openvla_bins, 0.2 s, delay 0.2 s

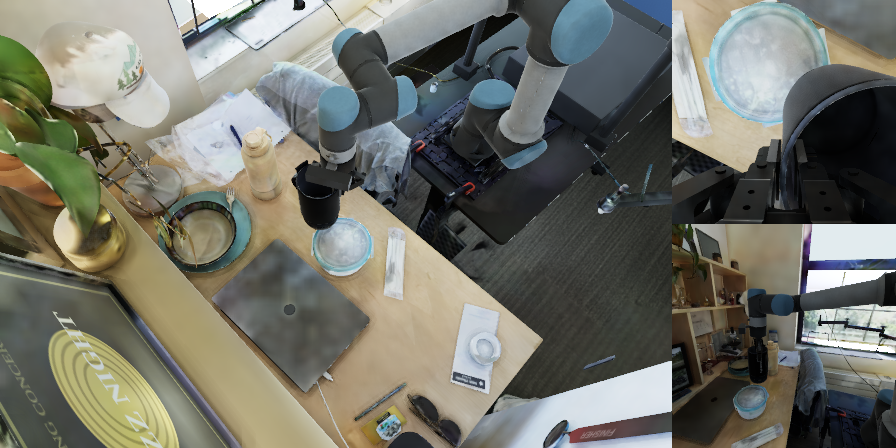R 5 -83 1082, 1 45 89, -96 -25 14, 7. Camera 1208, 0 -46 -89

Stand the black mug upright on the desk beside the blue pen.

148 164 115 128 110 92 0
